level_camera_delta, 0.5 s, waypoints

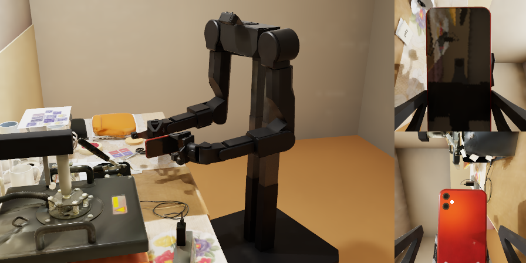R -170 662 1678, 7 0 -100, 0 100 0, 99. L -103 664 1663, -81 1 58, -1 -100 0, 79. Base. Camera 798, 0 34 94, 100 0 0

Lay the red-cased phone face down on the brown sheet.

R516500473499499499500 L500500500500500500487 B500500500
